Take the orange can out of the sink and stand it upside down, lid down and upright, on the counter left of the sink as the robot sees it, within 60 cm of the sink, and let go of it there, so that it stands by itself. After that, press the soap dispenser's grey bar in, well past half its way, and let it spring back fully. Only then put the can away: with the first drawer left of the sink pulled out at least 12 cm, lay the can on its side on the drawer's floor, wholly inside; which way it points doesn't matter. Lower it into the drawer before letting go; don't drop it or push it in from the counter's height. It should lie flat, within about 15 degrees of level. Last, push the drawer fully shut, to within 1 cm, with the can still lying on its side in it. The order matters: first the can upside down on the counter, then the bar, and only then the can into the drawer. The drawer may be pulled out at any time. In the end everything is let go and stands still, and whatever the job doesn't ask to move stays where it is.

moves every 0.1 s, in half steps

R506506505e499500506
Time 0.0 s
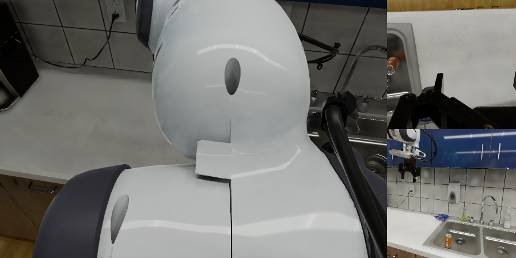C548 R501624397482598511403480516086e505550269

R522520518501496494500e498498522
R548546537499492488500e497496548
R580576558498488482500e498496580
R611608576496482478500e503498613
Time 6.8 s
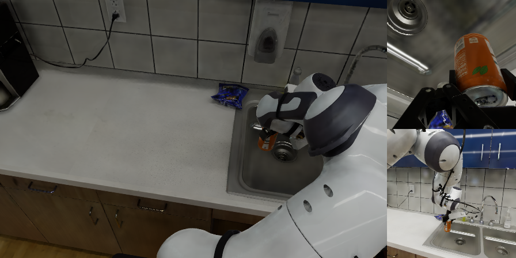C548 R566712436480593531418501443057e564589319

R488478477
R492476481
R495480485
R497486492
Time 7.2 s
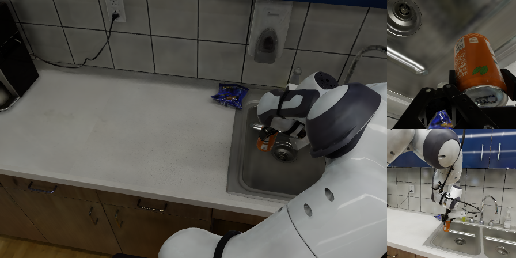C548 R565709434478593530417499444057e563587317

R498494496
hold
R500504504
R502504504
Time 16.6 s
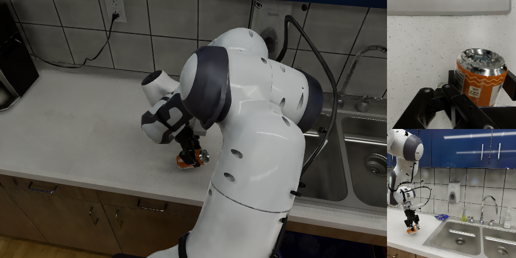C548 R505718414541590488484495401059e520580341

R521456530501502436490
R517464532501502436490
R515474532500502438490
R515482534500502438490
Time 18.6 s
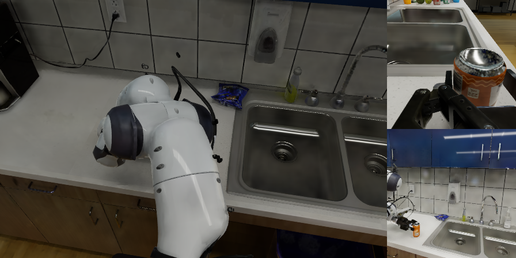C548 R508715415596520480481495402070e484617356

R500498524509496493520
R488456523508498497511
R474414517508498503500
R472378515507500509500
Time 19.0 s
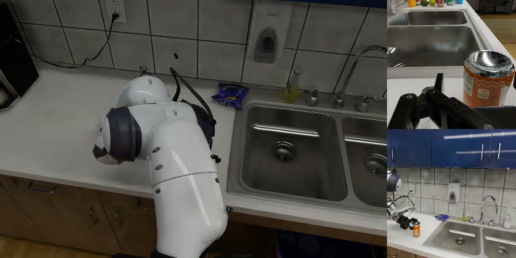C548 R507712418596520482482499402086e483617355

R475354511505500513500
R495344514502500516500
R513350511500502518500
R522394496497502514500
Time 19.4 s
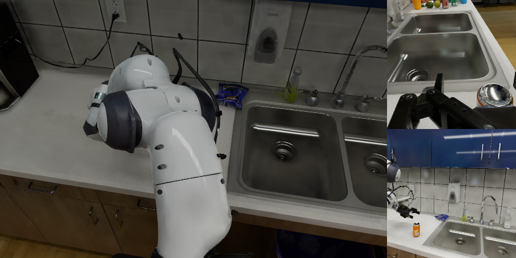C548 R505692425595526484482502402086e484605353

R522438484495502510500
R513476473495500506500
R505496470495498506500
R501500472496498504500
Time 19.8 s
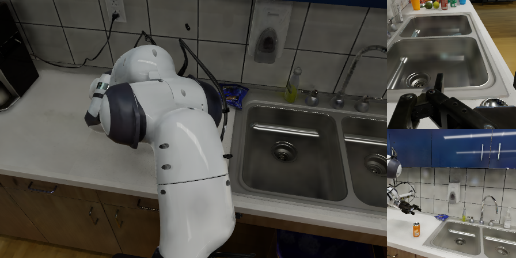C548 R507687425595527483482501402086e487600352

R500496478
R502492482
R503494486
R503496488
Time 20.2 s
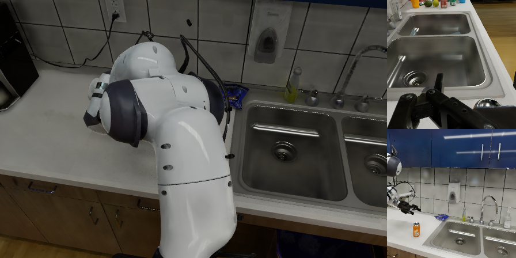C548 R507686423594529483482499402086e487598351

R503502492
R500504496
R498506500
R498504502
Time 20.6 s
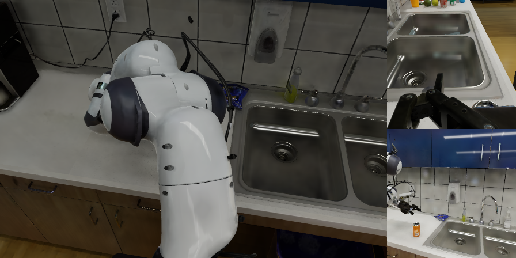C548 R507686422594529483483499402086e488596350

R498502504
R498502504
R498502504
R498502504
R498502504
R498502504
R498502504
R515494528514496505460
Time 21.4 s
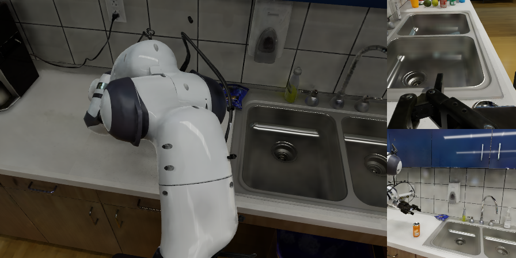C548 R507686423594529483482500402084e489596350

R531486551525490511460
R549476569535484514460
R565466575539482514460
R574464568541480514460
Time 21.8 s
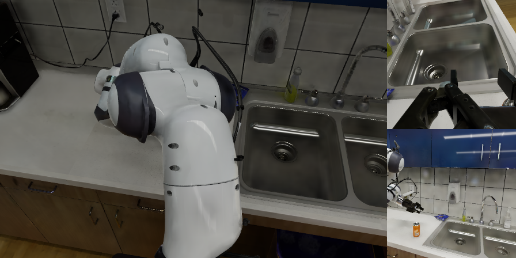C548 R512686434592539494487516402049e493592349

R574466562541478514460
R575472558541478512460
R573476554541476512465
R573480552541476512474
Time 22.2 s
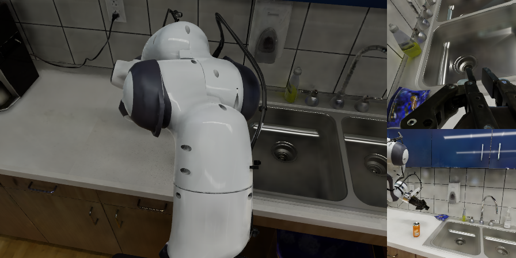C548 R522683446588547512493537407011e501585346

R573482552539476512484
R573484550539478512493
R571484549539478512500
R569484551541478512500
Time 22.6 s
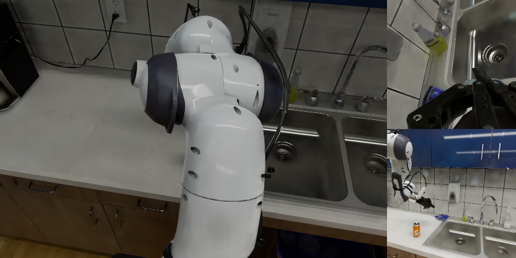C548 R533682457582549530497556417000e508581343

R567486551541478512500
R567486551539478512500
R565488551539478512500
R565488553539478512500
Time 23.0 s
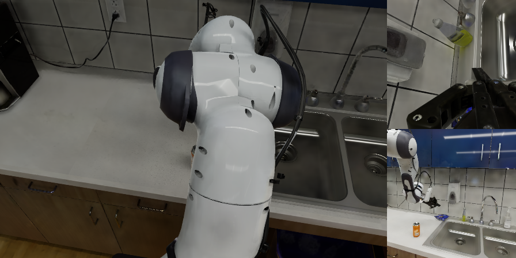C548 R543681467574546549500573432000e514580342

R563490555539478514500
R562492559539480514500
R564494565539480514500
R563498571539480514500
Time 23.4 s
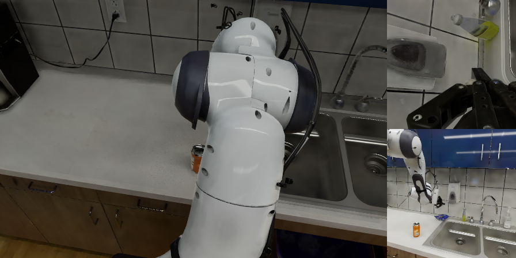C548 R553678475566539565499586449000e520581342

R563504577539478514500
R562510583535480514500
R562512587531482513500
R550514578525484511500
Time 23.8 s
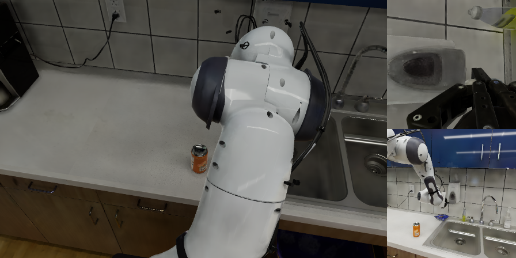C548 R563677485557530576496594466000e526587345

R539516572518488506500
R529516569512490503500
R519516566506492501500
R516514562502492500500
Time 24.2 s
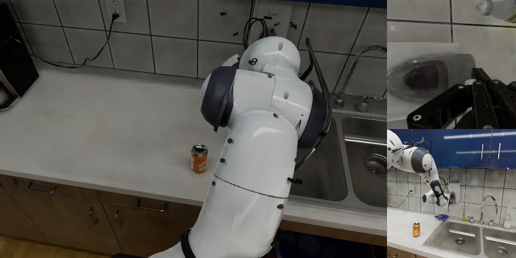C548 R568678493555527579493596473000e530595348

R512514556500494498500
R513512550498494496500
R509512545497494494500
R508512541495494493500
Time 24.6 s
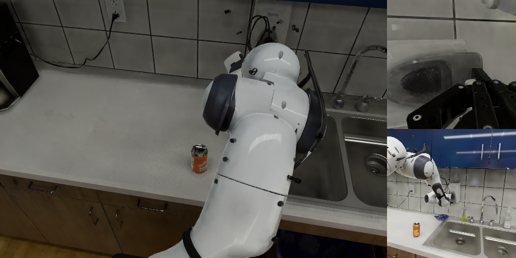C548 R569678499553525581493596474000e531601351

R508512537494496495500
R509512533494496495500
R507512527494498495500
R507512527494498495500
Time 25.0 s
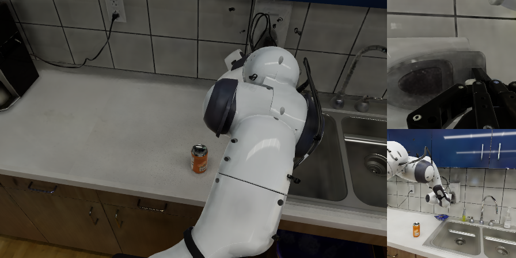C548 R570678502553526581492596474000e531605352

R507510531497498494500
R507508533497496494500
R507508529497496494500
R506508525497496494500
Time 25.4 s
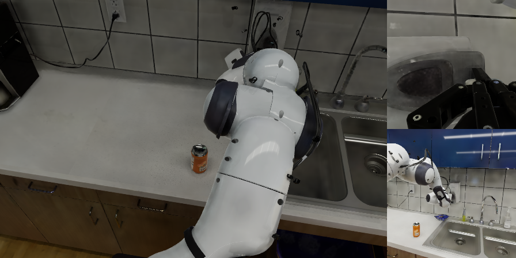C548 R570679503553527581492596473000e532607353

R506508521497498494500
R504506519497498494500
R504504519497498494500
R504504517497498494500
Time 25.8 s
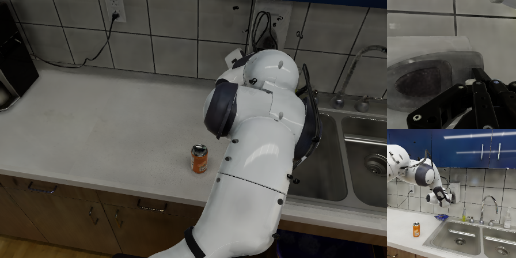C548 R570679504553527580492596473000e532608353

R504504517499496494500
R504504517499496494500
R504504517499496494500
R504502517499496494500
R504502517499496494500
R504502517499496494500
R502502516499496494500
R502502516499496494500
R502502516499496494500
R500502496499496494500
R496502478499496494500
R479504452497498494530
R463502430497500494530
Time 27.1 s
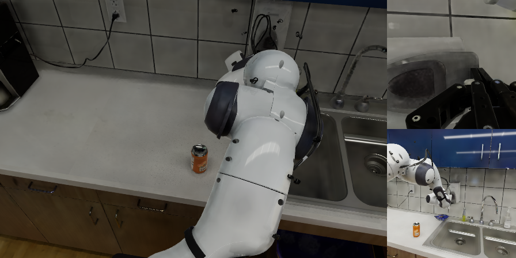C548 R569681501553528580492596473007e532606352

R463492434497500492527
R445488432497500492518
R435490427497500492509
R429494424497502492500
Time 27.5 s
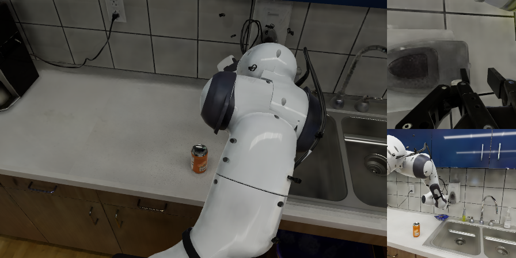C548 R562682495554528579492596472030e529599350

R424498420495504491500
R422498418495504491500
R424498416495506491500
R424498416495506491500
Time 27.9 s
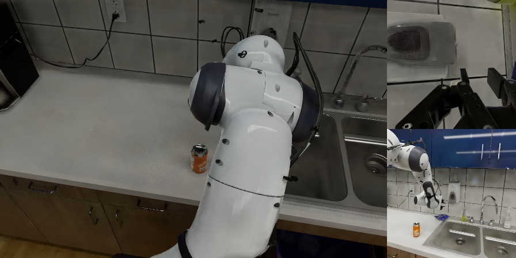C548 R549684487555528578492595471030e525592348

R426498416495508491500
R428496416495508491500
R428496418495506491500
R428494418495506491500
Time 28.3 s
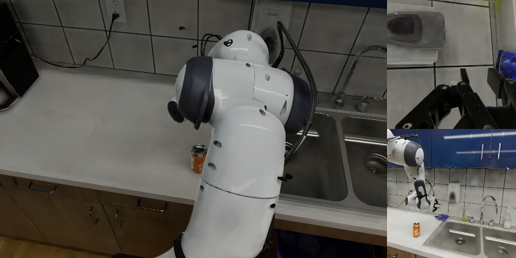C548 R537685479558529576492595470030e519587346

R430494418495506491500
R430494420495506491500
R430494420495506491500
R431494423495506489500
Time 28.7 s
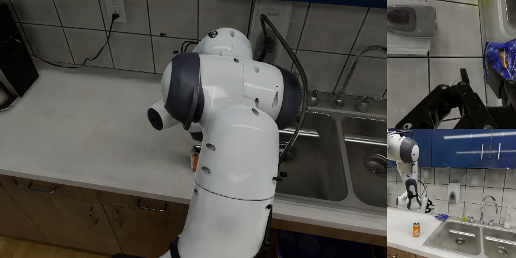C548 R525687470561530574492594468030e514583344

R431494423493506489500
R431494425493506489500
R433492427493506489500
R433492427493506489500
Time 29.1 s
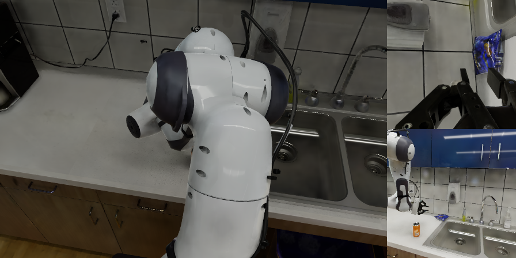C548 R512689462563531571491594467030e509581343

R433492427493506489500
R435492429493506489500
R435492429493504487500
R435494429493504487500
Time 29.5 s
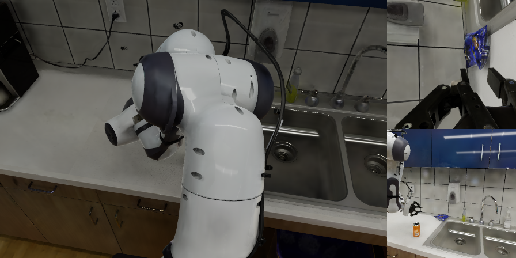C548 R500690453566532568490593466030e504580343

R437496431493504487500
R441500428493504489500
R443504426493506489500
R447508426493506489500
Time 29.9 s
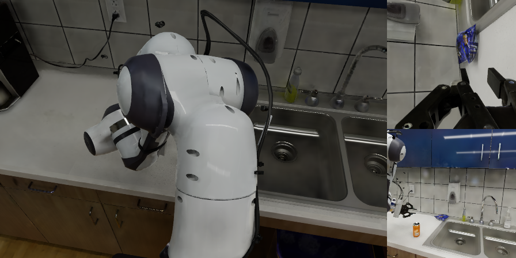C548 R489692444568532566491593464030e498580342

R447514424495506489500
R447520424495506489500
R449526424495506491500
R449528424495506491500
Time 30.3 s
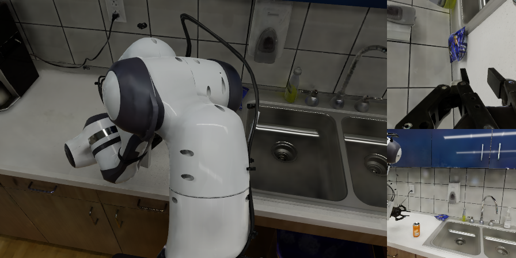C548 R480695433571533563492592461030e493582342

R451528425497506492500
R451526427497506492500
R449526426497506494500
R449526426497506494500
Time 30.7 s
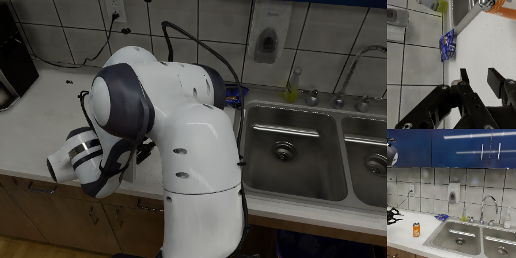C548 R471700422572533561492591460030e487585343

R449526428497508494500
R449526430497508492500
R447526432497508492500
R444528434497508492500
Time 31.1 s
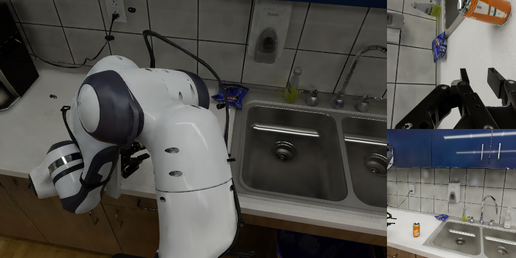C548 R462704411574533558492591458030e481588343

R444528434497508494500
R444530434497510494500
R444528434497510494500
R444530434497510492500
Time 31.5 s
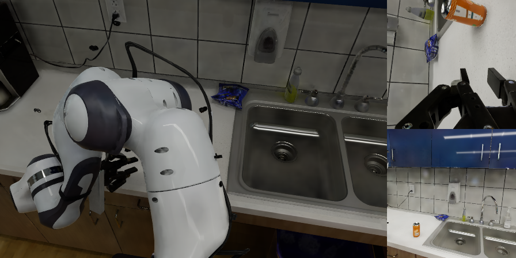C548 R453708401576534555491590457030e474593343

R444530434497510492500
R446530434499508492500
R450540437497510492500
R454550439497510492500
